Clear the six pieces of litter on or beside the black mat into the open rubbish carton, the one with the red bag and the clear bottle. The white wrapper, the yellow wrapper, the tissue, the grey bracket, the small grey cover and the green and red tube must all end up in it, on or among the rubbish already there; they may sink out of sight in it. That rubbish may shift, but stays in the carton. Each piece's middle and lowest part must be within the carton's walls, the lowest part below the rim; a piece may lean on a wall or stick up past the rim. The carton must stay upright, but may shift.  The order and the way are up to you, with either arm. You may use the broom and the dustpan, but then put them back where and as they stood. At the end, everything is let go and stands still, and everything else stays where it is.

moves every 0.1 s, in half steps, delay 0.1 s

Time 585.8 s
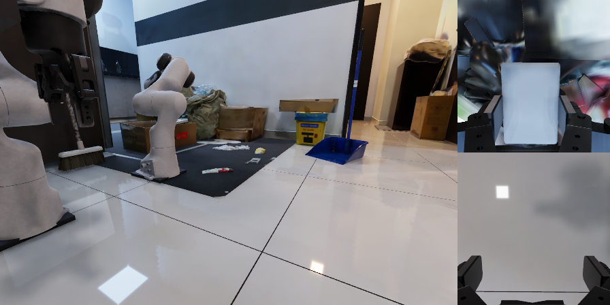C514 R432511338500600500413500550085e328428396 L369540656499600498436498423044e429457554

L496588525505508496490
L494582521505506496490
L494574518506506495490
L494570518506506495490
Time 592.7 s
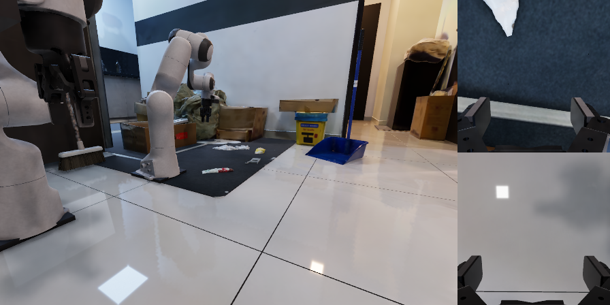C514 R432511338500600500413500550085e328428396 L460535627490599498465494407066e457433515

L554522420502486504500
L554522418502484504500
L552524416502484504500
L550524415502486504500
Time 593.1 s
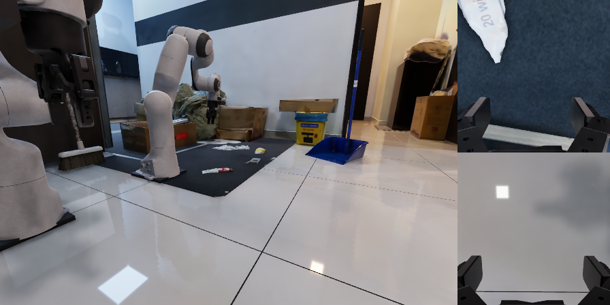C514 R432511338500600500413500550085e328428396 L471538617488599497470494405066e456430509

L547524413502486504500
L544524413502486504500
L541524411502486504500
L541524411502486504500
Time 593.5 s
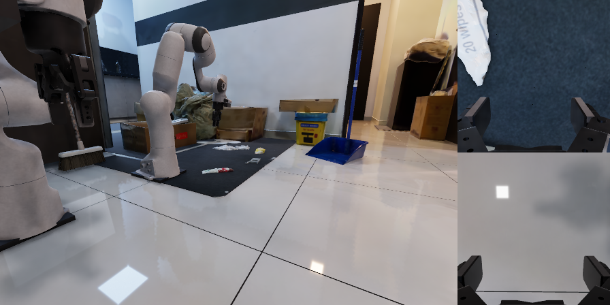C514 R432511338500600500413500550085e328428396 L480540606486599497476494403066e455428504

L538524408502486504500
L538524408502486504500
L535524406503486502500
L533524404503486502500
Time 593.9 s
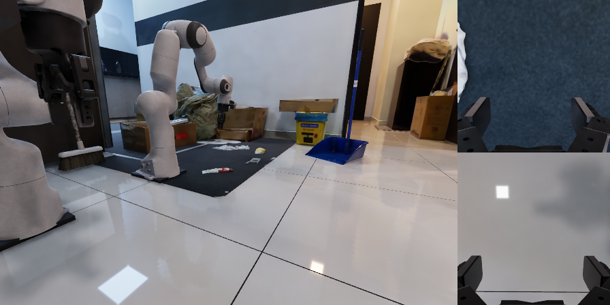C514 R432511338500600500413500550085e328428396 L488543593484599497482494402066e451426500

L530526402503486502500
L529526401502486501500
L526526401502486501500
L524526400502486501500
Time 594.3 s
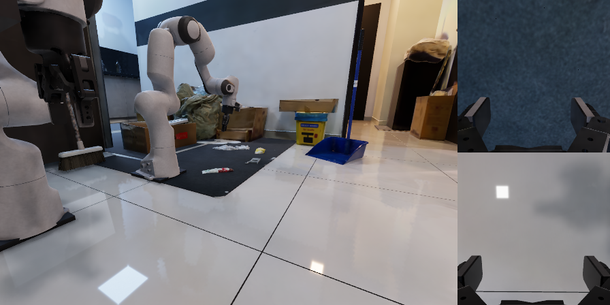C514 R432511338500600500413500550085e328428396 L494546580482598497488495401066e445424499

L520526399502486501500
L518526398502486501500
L518526395502486501500
L516526394502486501500
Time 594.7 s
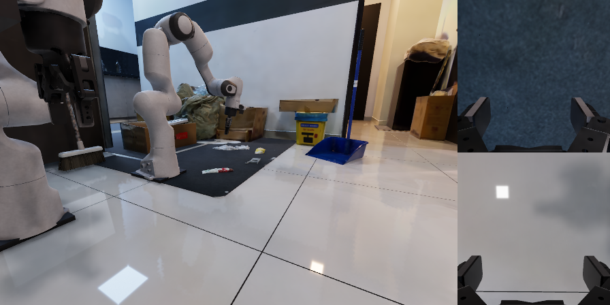C514 R432511338500600500413500550085e328428396 L498548567480598496495495400066e439422500

L512526393502488501500
L509526393504488501500
L504526394504488501500
L501526394504488501500
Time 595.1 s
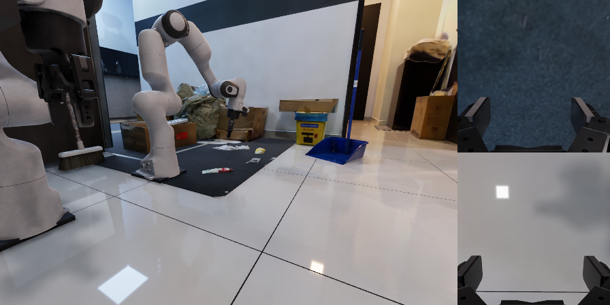C514 R432511338500600500413500550085e328428396 L501551552478598496500496400066e433421501

L495526395503486502500
L491524394503486502500
L487524396503488502500
L484524397504488501500
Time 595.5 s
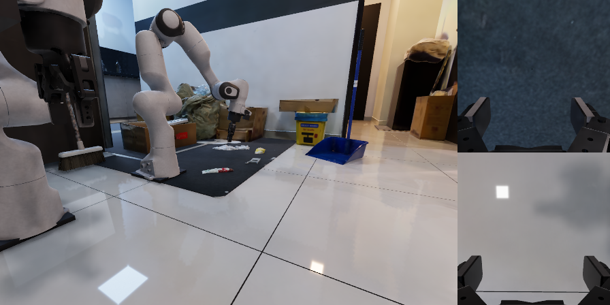C514 R432511338500600500413500550085e328428396 L502554538477597495507496400066e430421501

L478524397504488501500
L474524396504488501500
L468526397504488501500
L466526400504488501500
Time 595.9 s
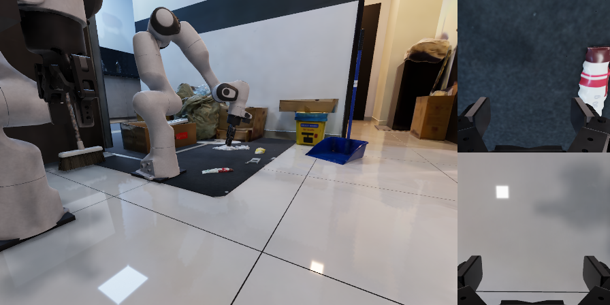C514 R432511338500600500413500550085e328428396 L500557523475597494513497401066e426421501

L461532404506488502500
L458538407506490502500
L458546417504492501500
L461548429
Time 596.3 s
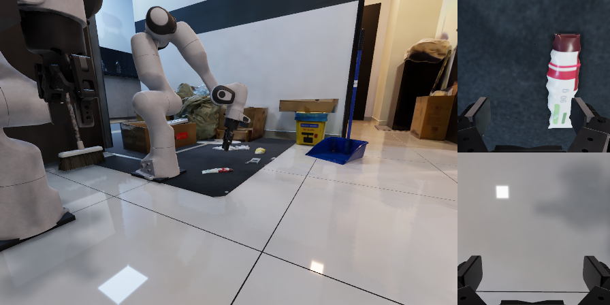C514 R432511338500600500413500550085e328428396 L495561510474596494518499402066e424421501

L466546443
L473546456
L479544468
L483542477
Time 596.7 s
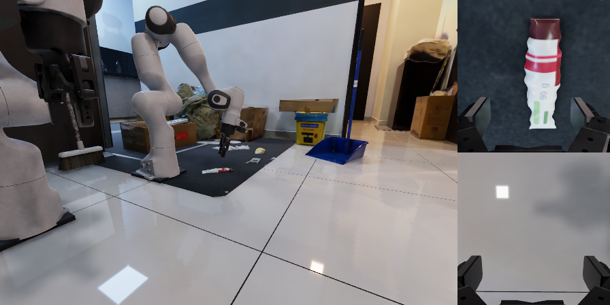C514 R432511338500600500413500550085e328428396 L491567502475597494518499402066e425421500

L485538483
L488534486
L490532487
L489532489
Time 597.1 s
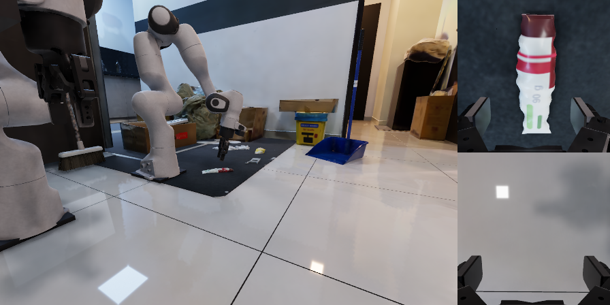C514 R432511338500600500413500550085e328428396 L490570500475597494519499402066e429421499

L489530489
L489526491
L489522494
L491518495
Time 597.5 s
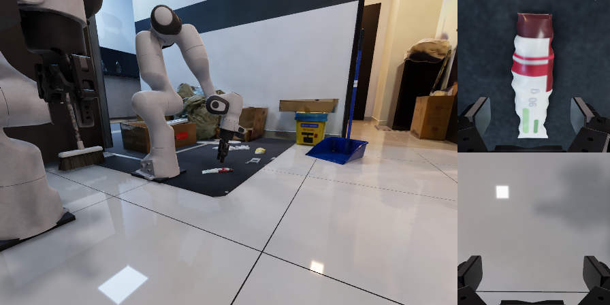C514 R432511338500600500413500550085e328428396 L490573499475597494520499402066e432421497

L491516495
L491514495
L491512495
L492510497
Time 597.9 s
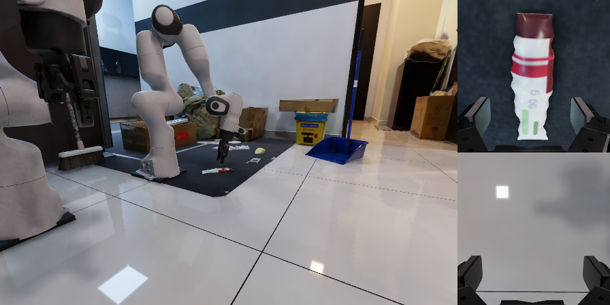C514 R432511338500600500413500550085e328428396 L489574499475597495520500402066e433421496

L494508498
L497504500
hold
hold
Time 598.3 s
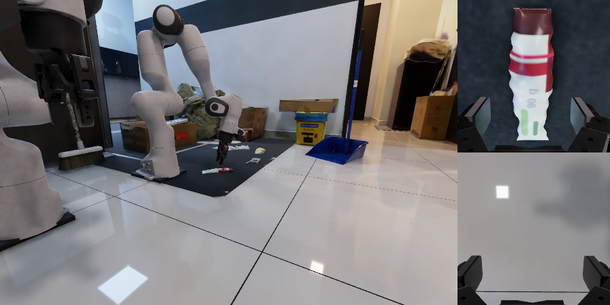C514 R432511338500600500413500550085e328428396 L489575498474596495519500402066e435421495

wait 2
L503514500
L504530498
L498542499
L493550502
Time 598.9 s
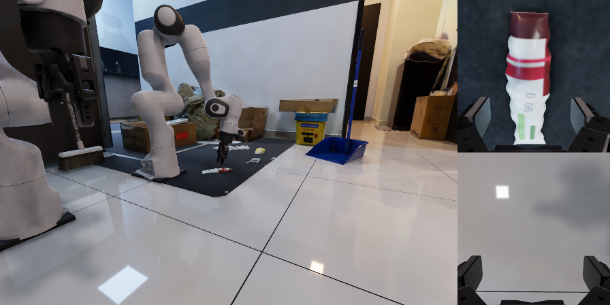C514 R432511338500600500413500550085e328428396 L489577498476597493520498402066e437421494

L489546507506502502500
L489540507506504502500
L492526504505504504500
L496516499
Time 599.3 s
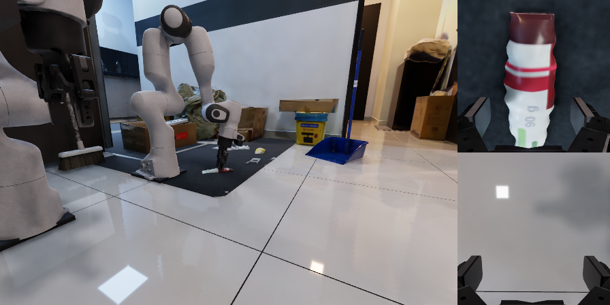C514 R432511338500600500413500550085e328428396 L488582498476597494520499402066e445422488

L500506497
L502502497
L505500496
L505500496
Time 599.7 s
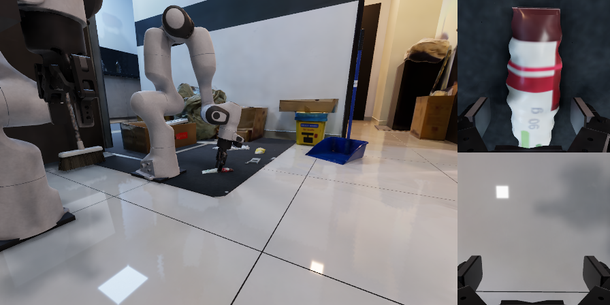C514 R432511338500600500413500550085e328428396 L487584499475597495520500402066e448423486

L505500496500500500460
L504500498500500500460
L502500501500500500460
L500500503500500500460
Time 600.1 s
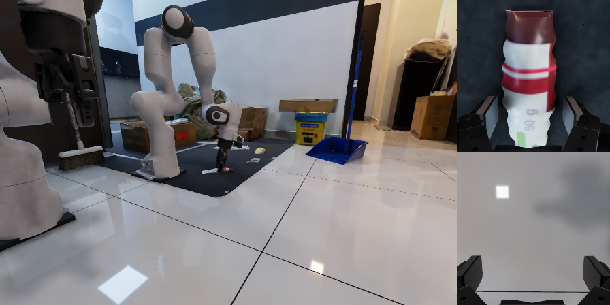C514 R432511338500600500413500550085e328428396 L488584498475597495519500402049e448423486

L500500503500498500460
L500500503500498500464
L499500502500500500472
L499500502500500500480
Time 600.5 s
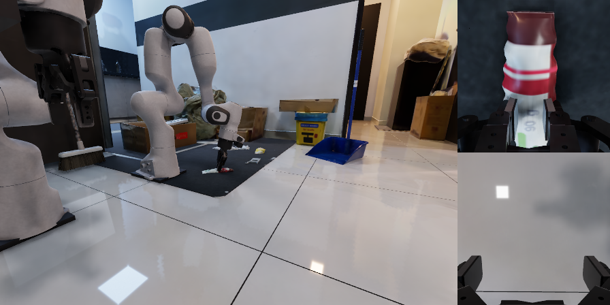C514 R432511338500600500413500550085e328428396 L488584498475597495519500402019e448423485

L499500502500500500481
L499500502500500500481
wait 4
L502488501
L504478501
L512454501
L516434499
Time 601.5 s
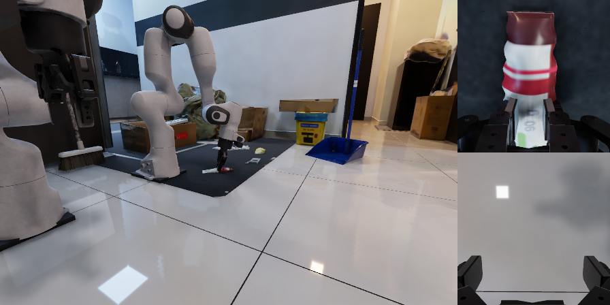C514 R432511338500600500413500550085e328428396 L488583499475597497517501402019e447423487

L524406496496494499490
L528384494494492498490
L521402493494492498490
L512426491495494496490
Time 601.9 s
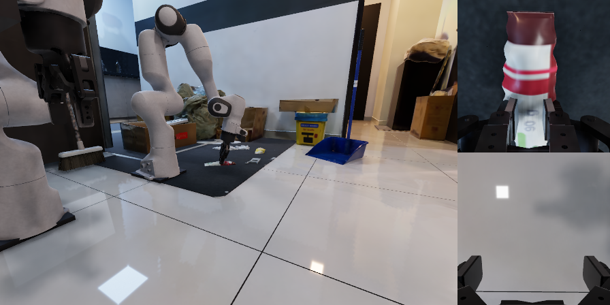C514 R432511338500600500413500550085e328428396 L492573500473596497517502401019e436421494

L501456488
L493478489
L492488491
L489494494
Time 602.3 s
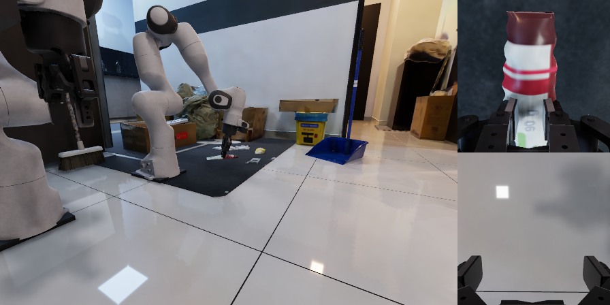C514 R432511338500600500413500550085e328428396 L494566500476597494518498402019e427421500

L489494494
L489494494
L492494494
L495494494
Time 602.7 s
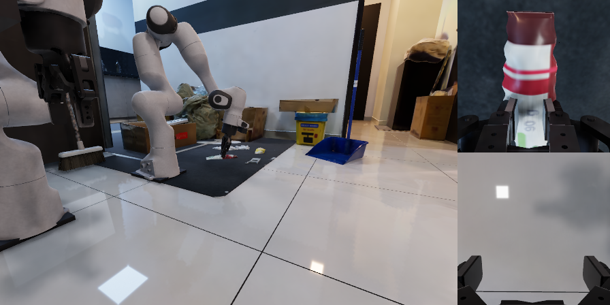C514 R432511338500600500413500550085e328428396 L493566500475597495519500402019e426421500

L495496494
L496498495
hold
hold
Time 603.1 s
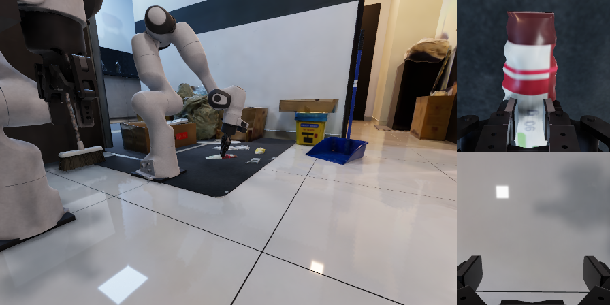C514 R432511338500600500413500550085e328428396 L493566499475597495519500402019e425421501

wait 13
L511488521
L522474540
L534454567500498500490
L543440589
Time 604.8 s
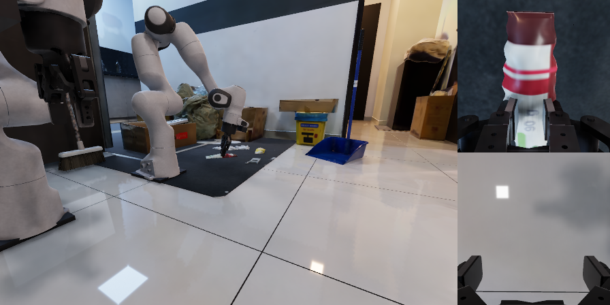C514 R432511338500600500413500550085e328428396 L494564501475597495520500402019e424421501

L544422610500498500490
L543412624
L537404632497498500490
L530402634
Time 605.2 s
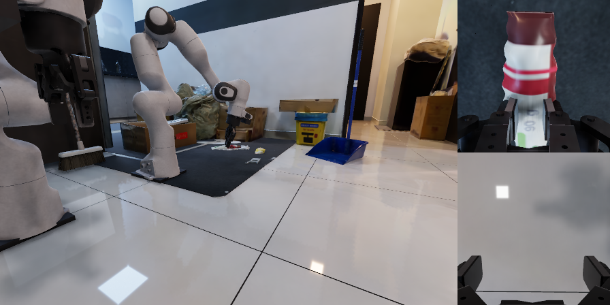C514 R432511338500600500413500550085e328428396 L500555517474597496523502403019e423421502

L522402636496500499490
L514402635496500499490
L505414618
L500426601497500500490
